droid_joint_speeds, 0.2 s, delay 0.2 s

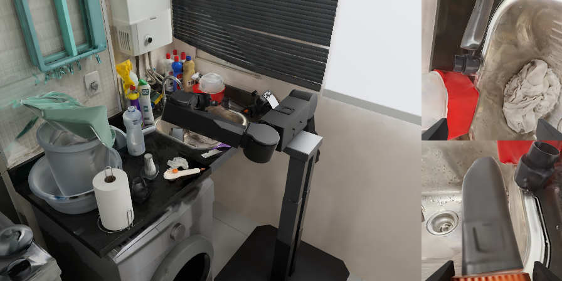R joints 5 16 -18 -132 -24 -1 62, 372 -315 56, 93 -2 -38, -4 -100 -5, 51. L joints 103 -17 -111 85 13 -21 25, 466 -98 150, -4 -84 -54, -24 53 -81, 61. Camera -546 1276 1097, 49 -67 -56, -81 -59 0

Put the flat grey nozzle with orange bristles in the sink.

[-0.22, -0.01, 0.05, 0.24, -1.12, 0.04, 0.20, 0.90, 0.00, 0.00, 0.00, 0.00, 0.00, 0.00, 0.00, 0.39]
